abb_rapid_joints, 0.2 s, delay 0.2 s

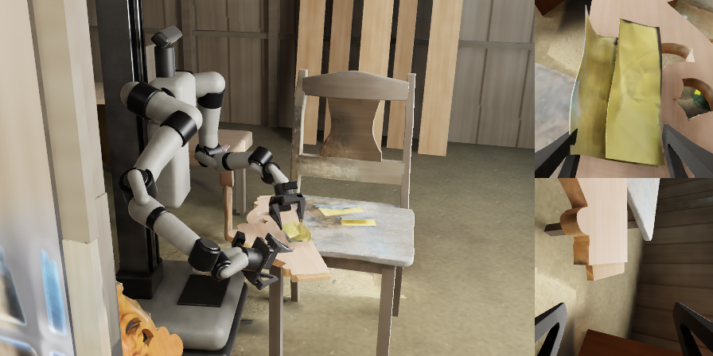R joints 20 61 25 -80 -43 -69 -1, 377 -420 79, 69 60 -40, 42 11 90, 86. L joints 8 16 -41 -125 -29 50 -46, 385 -122 55, 26 -70 -66, -95 -32 -3, 63. Camera 479 -1818 827, -9 93 -34, 100 10 0
T_ROB_R: MoveAbsJ [19.8,60.5,24.8,-80.1,-42.9,-69.3,-1.5], vmax, fine, tool0;
T_ROB_R: g_MoveTo 85.5;
T_ROB_L: MoveAbsJ [7.7,16.5,-41.3,-125.3,-29.1,50.1,-46.3], vmax, fine, tool0;
T_ROB_L: g_MoveTo 62.9;

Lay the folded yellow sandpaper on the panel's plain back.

T_ROB_R: g_MoveTo 85.7;
T_ROB_L: MoveAbsJ [8.1,16.1,-41.3,-123.8,-29.1,48.9,-45.6], vmax, fine, tool0;
T_ROB_L: g_MoveTo 56.2;
